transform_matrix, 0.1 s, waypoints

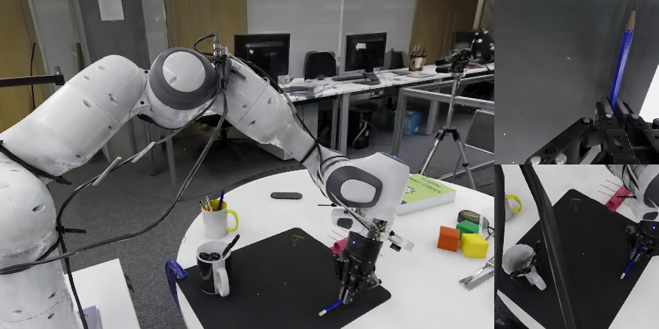R 603 -136 22, -31 -2 -95, 6 -100 0, 7. Camera 123 -586 615, 42 82 -37, 88 -47 -3
matrix: 0.949 0.063 -0.308 0.603 0.059 -0.998 -0.022 -0.136 -0.309 0.002 -0.951 0.022; gripper: 0.007

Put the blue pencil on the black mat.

matrix: 0.946 0.074 -0.316 0.606 0.071 -0.997 -0.023 -0.135 -0.317 0.000 -0.948 0.011; gripper: 0.000
